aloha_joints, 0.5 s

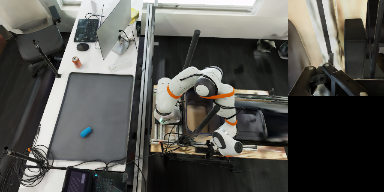R joints 5 -29 139 -132 19 133 135, 329 -279 49, -30 12 -95, -11 -99 -9, 74. Camera -101 -597 1481, -4 46 -89, 100 7 0
[0.094, -0.512, 2.426, -2.308, 0.337, 2.325, 2.354, 0.85]

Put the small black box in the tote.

[0.079, -0.518, 2.439, -2.319, 0.370, 2.342, 2.314, 0.84]
